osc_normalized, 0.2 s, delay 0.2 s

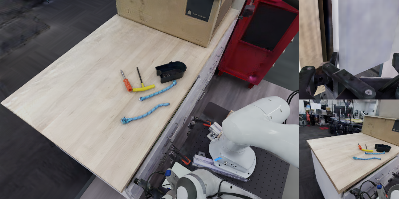R 259 359 -88, 82 2 -57, -57 -2 -82, 89. Camera 132 472 841, 32 -47 -82, -83 -56 0

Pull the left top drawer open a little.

[-0.101, -0.006, 0.001, 0.000, 0.000, 0.000, -1.00]
